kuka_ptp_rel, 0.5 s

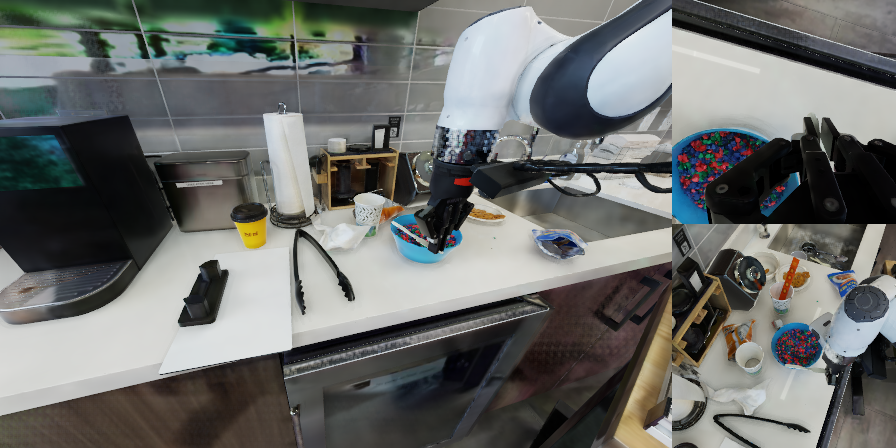R joints 14 11 22 -138 -8 149 45, 395 300 111, -1 1 -100, 7 100 1, 13. Camera 186 667 370, 74 -47 -49, -54 -84 0

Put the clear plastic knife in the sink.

PTP_REL {A1 -6.45, A2 -17.34, A3 -4.05, A4 -17.24, A5 11.71, A6 0.98, A7 -11.44}
GRIP(0.0)
